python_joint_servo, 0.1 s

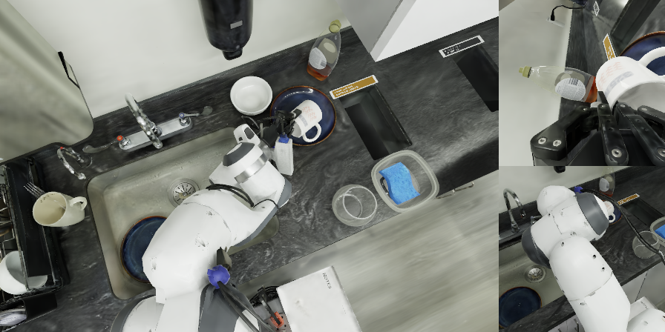R joints 12 49 -38 -101 -110 143 48, 680 -394 91, 44 -88 -18, -38 0 -93, 6. Camera 359 -116 884, 26 -10 -96, -36 -93 0
arm.servo_j([0.211, 0.852, -0.667, -1.756, -1.923, 2.490, 0.846])
arm.gripper.move(0.006)

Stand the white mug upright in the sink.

arm.servo_j([0.216, 0.690, -0.690, -1.816, -1.838, 2.604, 0.647])
arm.gripper.move(0.000)
